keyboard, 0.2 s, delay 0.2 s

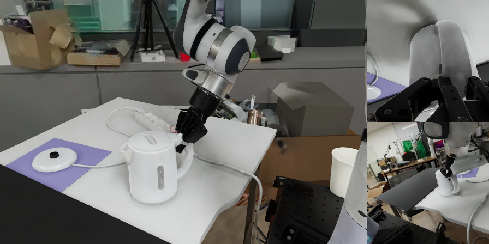R -13 404 719, -50 83 -24, 39 -3 -92, 19. Camera 529, 0 42 91, 100 0 0

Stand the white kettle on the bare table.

> x18
